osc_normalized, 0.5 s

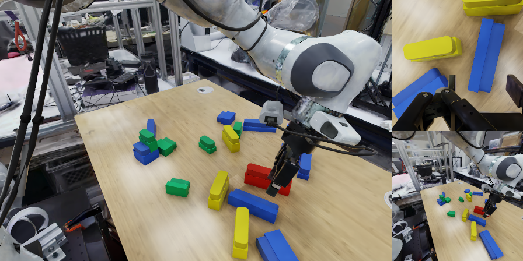R 566 -162 103, -39 11 -91, 77 58 -26, 64. Camera 220 -395 524, 43 71 -56, 83 -55 -5

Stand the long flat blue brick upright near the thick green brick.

[0.008, -0.022, -0.106, -0.055, 0.096, -0.152, -0.47]
